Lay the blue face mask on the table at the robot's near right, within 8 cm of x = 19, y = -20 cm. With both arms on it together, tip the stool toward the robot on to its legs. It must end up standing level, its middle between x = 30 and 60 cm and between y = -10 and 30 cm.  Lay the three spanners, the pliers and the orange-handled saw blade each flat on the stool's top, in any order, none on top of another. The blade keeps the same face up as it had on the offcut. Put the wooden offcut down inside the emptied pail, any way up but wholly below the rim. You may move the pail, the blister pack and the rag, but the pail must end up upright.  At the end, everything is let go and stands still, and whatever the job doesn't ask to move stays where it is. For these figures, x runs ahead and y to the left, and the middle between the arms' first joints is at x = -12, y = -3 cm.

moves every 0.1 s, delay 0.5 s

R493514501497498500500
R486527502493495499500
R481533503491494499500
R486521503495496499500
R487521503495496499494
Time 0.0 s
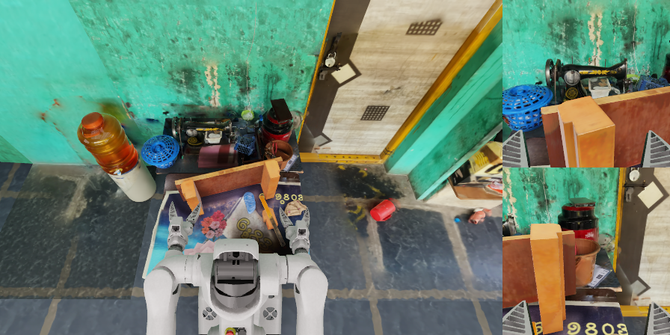C559 R562813375501537593600500499119e541760214 L432807378500533594600502499118e430759213

R484529502493495499494
R482532503492494499500
R487521503494495500500
R487521504495495499500
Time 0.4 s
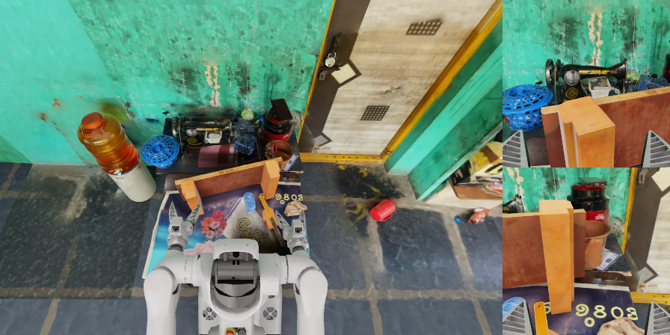C559 R557822375497545589600499504119e545766217 L432807378500533594600502499118e430759213

R485528504493495499500
R483531503492495499500
R488520504495496499500
R490517503496496499493
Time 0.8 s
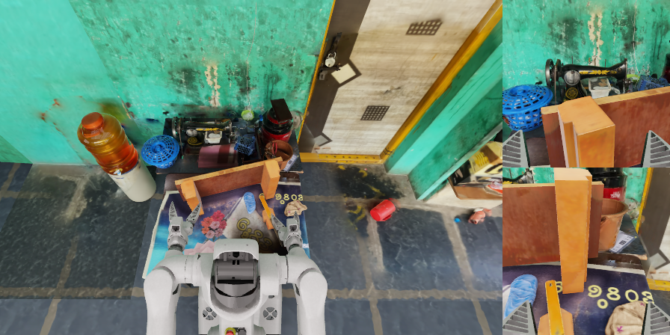C559 R551834376491554584599499512113e549775222 L432807378500533594600502499118e430759213

R489518502496496499493
R490516502496497500500
R493513502497498500500
R493511501497498500500
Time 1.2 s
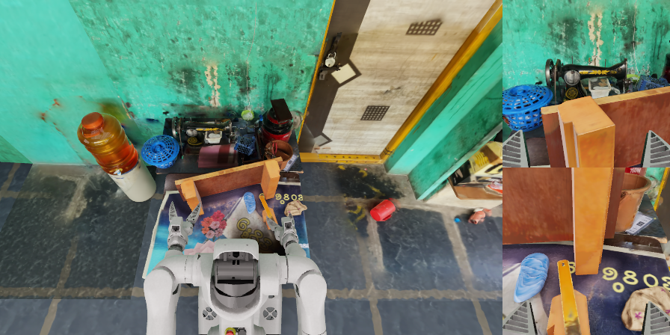C559 R546844377487562578598499518113e552782228 L432807378500533594600502499118e430759213

R494509501497498500500
R495507501
R495506501499499500500
R497506500499499499500
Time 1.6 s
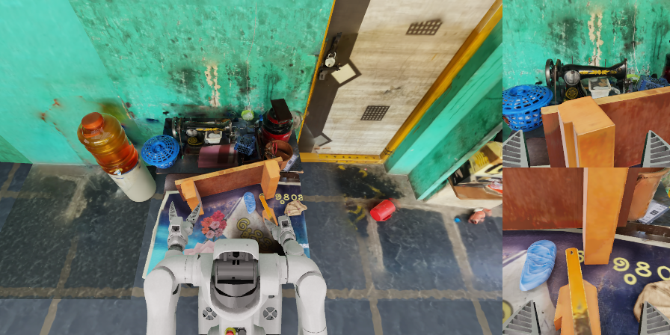C559 R542850377484566574598499521106e554787232 L432807378500533594600502499118e430759213

R498505500499499499500
R497506500498499500500
R497505500
R497503501
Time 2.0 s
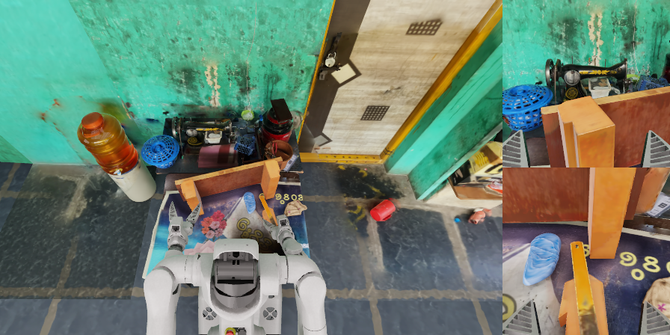C559 R541853377483568572597500523106e555789234 L432807378500533594600502499118e430759213

R498502500
R498501499
R498501499
R498501499
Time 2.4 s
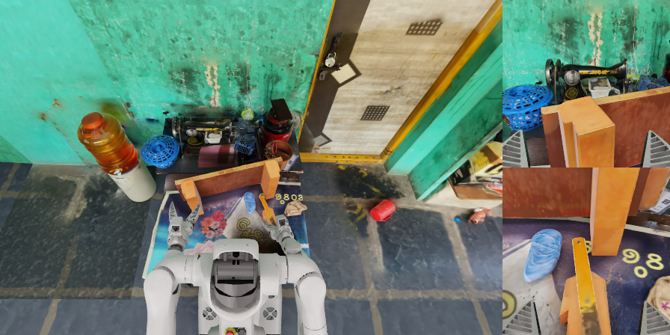C559 R540855378483569570597500524106e555790236 L432807378500533594600502499118e430759213

R498501499
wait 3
R498514505
R496528511500499499500
R497528515
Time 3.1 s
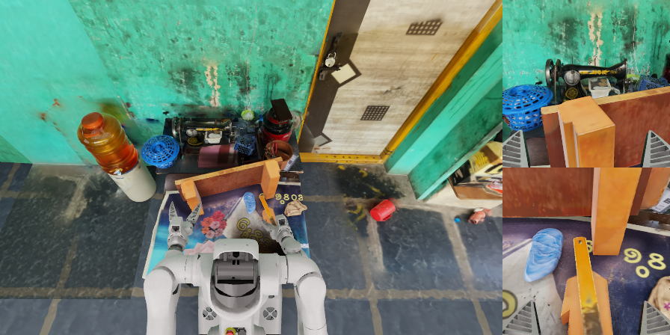C559 R540855378482569570597500524106e555791236 L432807378500533594600502499118e430759213

R499522518
R498520520
R498517520
R499513520
R501506513
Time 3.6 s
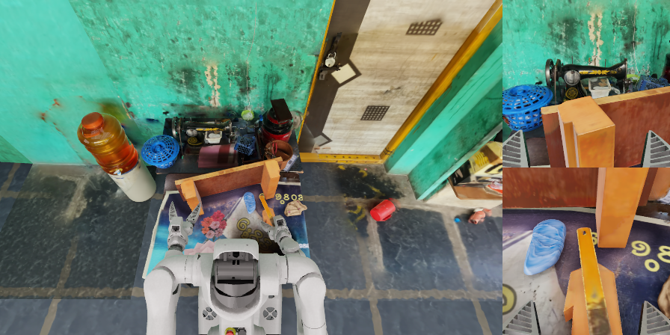C559 R538863379481570569597501525106e555792239 L432807378500533594600502499118e430759213

R502499507
R502498504501500500460
R502498503501500500460
R502498502500500500460
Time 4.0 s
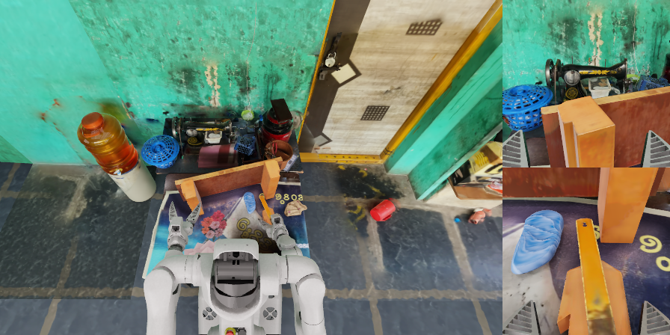C559 R536873386482570569597500526106e554797245 L432807378500533594600502499118e430759213

R502498502500500500460
R502499502500500500460
R502499501500500500460
R501494500
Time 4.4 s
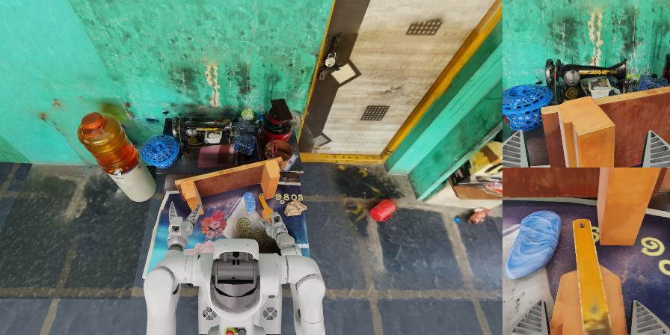C559 R535873387481570569597500526085e554798247 L432807378500533594600502499118e430759213

R500490500
R502489494
R504490488
R503495486
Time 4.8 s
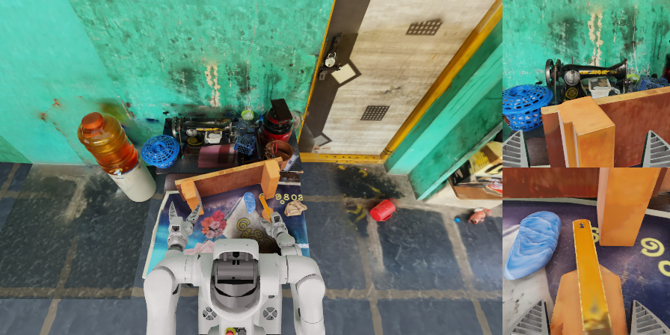C559 R536873388481570569597500526085e554798247 L432807378500533594600502499118e430759213

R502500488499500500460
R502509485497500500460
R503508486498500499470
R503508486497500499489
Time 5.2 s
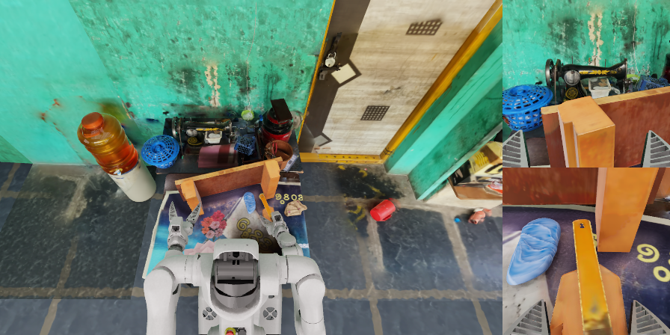C559 R537869387481569570597500526076e554797246 L432807378500533594600502499118e430759213

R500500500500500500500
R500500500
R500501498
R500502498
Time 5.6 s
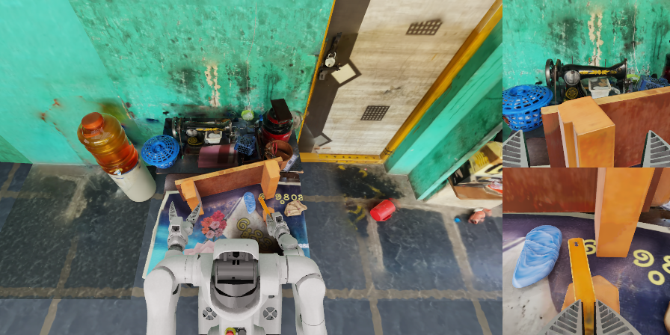C559 R537865386481567571597500526005e555795243 L432807378500533594600502499118e430759213

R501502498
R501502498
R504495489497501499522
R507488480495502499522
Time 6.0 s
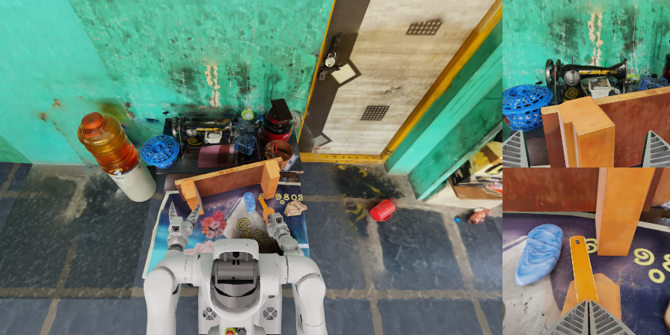C559 R537865385481567571597500526000e555795242 L432807378500533594600502499118e430759213

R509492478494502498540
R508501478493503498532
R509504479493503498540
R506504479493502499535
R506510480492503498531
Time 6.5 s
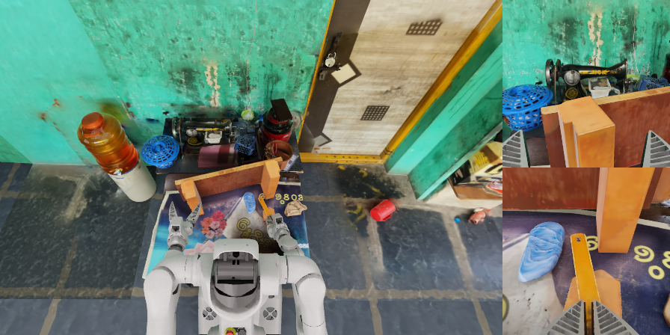C559 R538862381482570569597500525019e555794241 L432807378500533594600502499118e430759213

R507514483492503498517
R503509492495502499507
R500508502
R498509507
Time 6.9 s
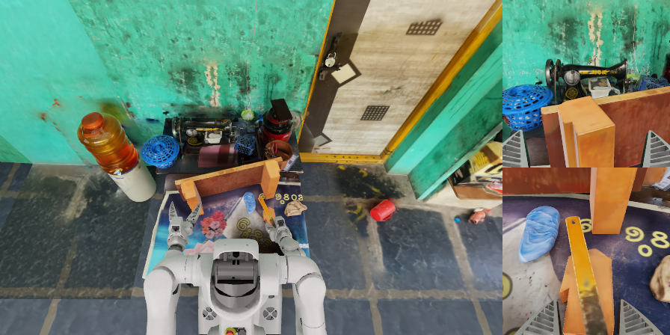C559 R541863373485576563598500522075e554793239 L432807378500533594600502499118e430759213

R498510508
R498505506
R499504505
R499504505
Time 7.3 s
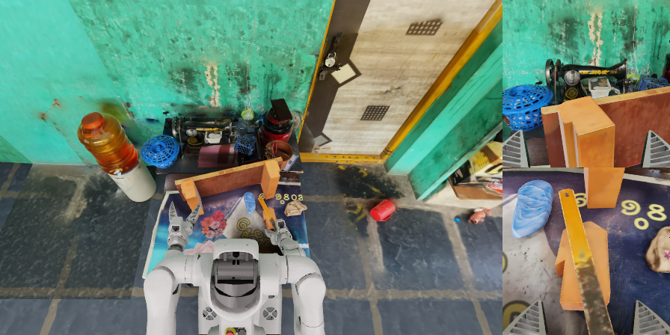C559 R543868369489581557598500519091e552794241 L432807378500533594600502499118e430759213

R498504505
R498504504
R498504504
R498504504
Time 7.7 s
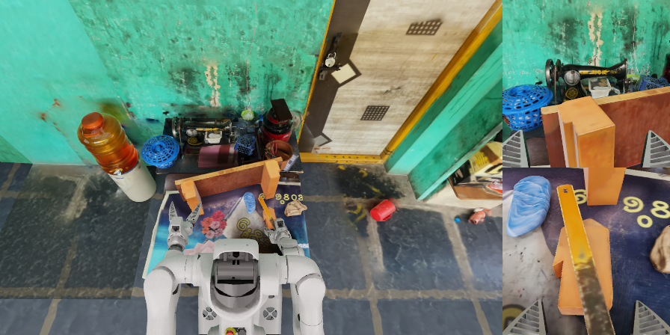C559 R542871371489581557598500519091e552796243 L432807378500533594600502499118e430759213

R499504504
R499502503
R499500502
hold
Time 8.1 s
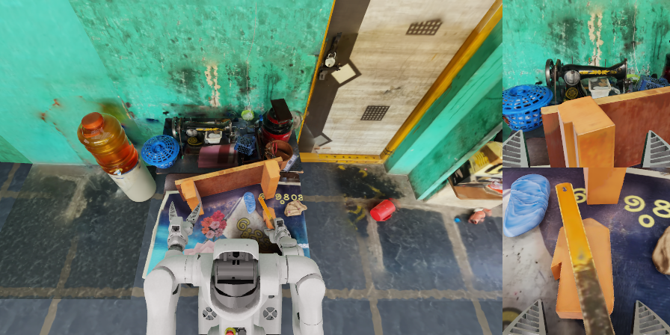C559 R542873372489581557598500519091e552796244 L432807378500533594600502499118e430759213

hold
R499500501501500500495
R499500501500500500495
R500501499500500500491
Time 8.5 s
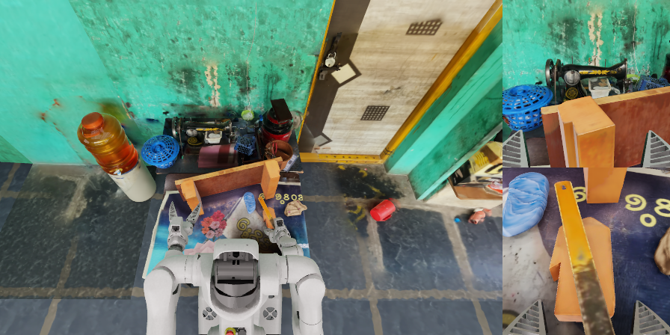C559 R542874373489581557598500519091e552797245 L432807378500533594600502499118e430759213

R500501499500500500491
R500500500500500500491
R500501499500500500491
R500501499500500500491
R500500500500500500491
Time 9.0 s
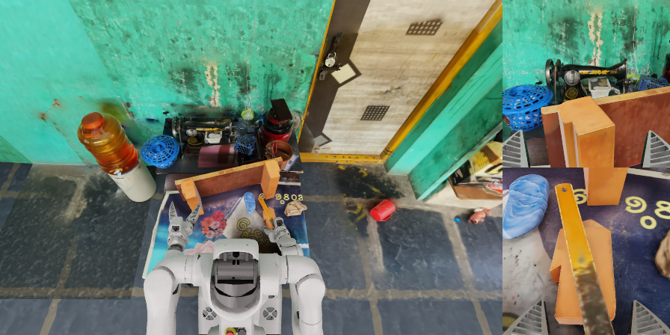C559 R542873373489581558598500519084e551797245 L432807378500533594600502499118e430759213

R500500500500500500491
R500500500500500500491
R500500500500500500491
R500500500500500500495
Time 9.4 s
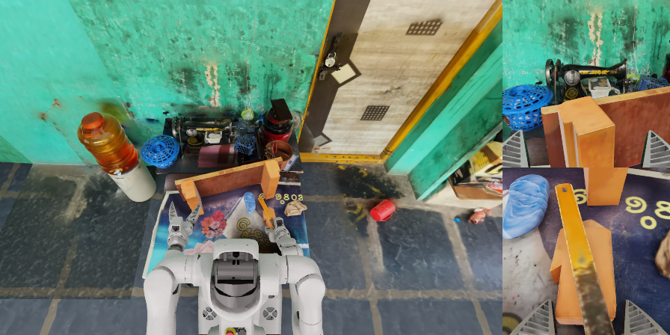C559 R542874373489581558598500519067e551797245 L432807378500533594600502499118e430759213

R500500500500500500495
R500500500500500500495
R500500500500500500506
hold
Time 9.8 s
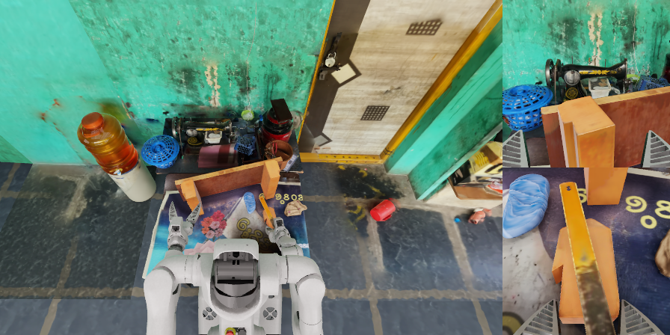C559 R542874373489581558598500519062e551797245 L432807378500533594600502499118e430759213

hold
R503499493
R506497486
R509497481
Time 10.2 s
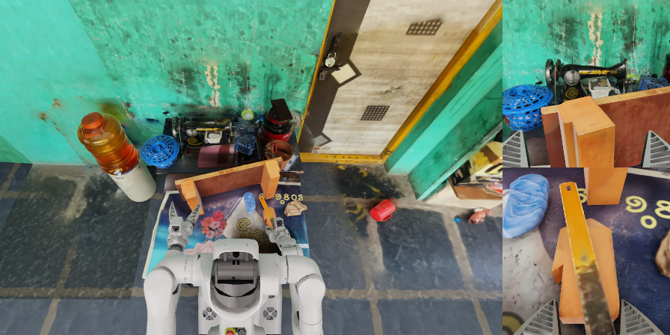C559 R542874373489581558598500519062e551796244 L432807378500533594600502499118e430759213

R509496480
R512497476
R515498474
R516499472
R516499471
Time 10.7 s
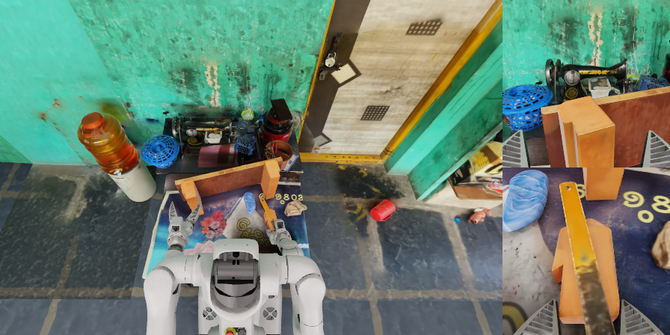C559 R543873369489581557598500519062e552794241 L432807378500533594600502499118e430759213

R517499471
R517500471
R517499471
R517500470
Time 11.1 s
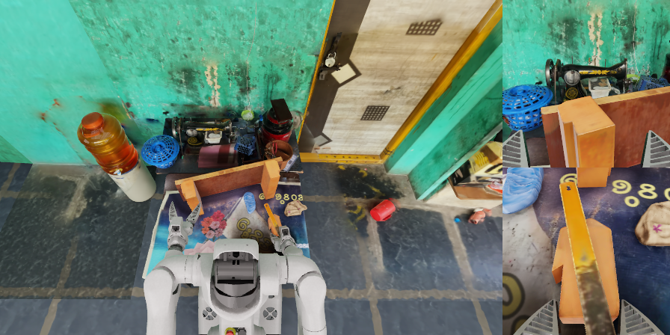C559 R550873359490581558598499519062e554785230 L432807378500533594600502499118e430759213

R510501481
R508501483
R510499484
R511500482
